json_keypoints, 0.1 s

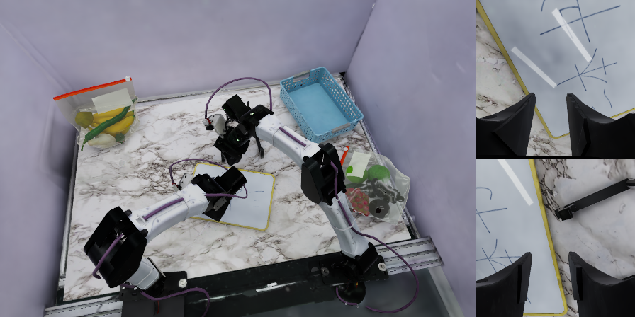R 394 42 67, 6 49 -87, 88 -43 -18, 45. L 216 92 64, 33 14 -93, 82 -53 22, 40. Camera -105 48 971, 48 -3 -88, -8 -100 -1
{"right": {"points": [387.1, -16.3, 171.3, 365.3, 56.0, 72.6, 422.9, 27.9, 60.8]}, "left": {"points": [176.2, 76.1, 175.7, 240.7, 76.6, 70.1, 191.4, 108.0, 57.2]}}

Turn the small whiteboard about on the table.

{"right": {"points": [385.0, -7.8, 171.2, 355.6, 62.3, 73.0, 413.9, 38.4, 59.6]}, "left": {"points": [162.5, 85.6, 177.5, 224.0, 90.3, 70.3, 172.9, 119.9, 59.1]}}
